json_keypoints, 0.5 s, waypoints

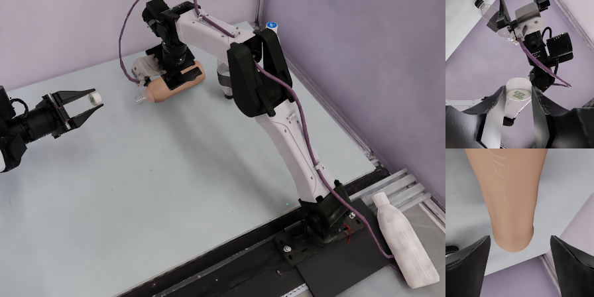R 562 -212 81, 41 0 -91, 90 17 40, 73. L 442 46 181, 40 -88 -27, 71 10 70, 29. Camera -119 -2 700, 50 -25 -83, -44 -90 0
{"right": {"points": [513.5, -212.4, 190.3, 520.3, -220.2, 62.0, 604.2, -204.8, 99.3]}, "left": {"points": [394.8, 151.6, 213.8, 459.4, 48.8, 198.4, 425.1, 43.8, 164.3]}}

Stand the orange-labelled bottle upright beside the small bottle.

{"right": {"points": [524.3, -208.6, 146.9, 526.4, -217.3, 18.4, 611.9, -201.7, 52.8]}, "left": {"points": [395.2, 150.9, 212.5, 449.3, 46.4, 186.9, 435.2, 44.4, 172.9]}}
